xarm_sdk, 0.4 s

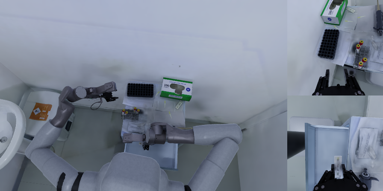R 229 -27 67, 0 19 -98, 100 5 1, 19. L 480 176 171, 37 -58 -73, -93 -30 -22, 39. Camera 55 -23 1147, 41 3 -91, 11 -99 2
right.set_servo_cartesian([229.5, -27.1, 67.3, 179.5, -10.7, 92.8])
right.set_gripper_position(225)
left.set_servo_cartesian([479.6, 175.6, 171.0, -162.8, -40.6, -83.4])
left.set_gripper_position(476)

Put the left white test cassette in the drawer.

right.set_servo_cartesian([199.5, -25.8, 11.1, 179.9, -10.5, 90.3])
right.set_gripper_position(50)
left.set_servo_cartesian([459.3, 159.1, 163.5, -167.3, -33.2, -94.7])
left.set_gripper_position(365)
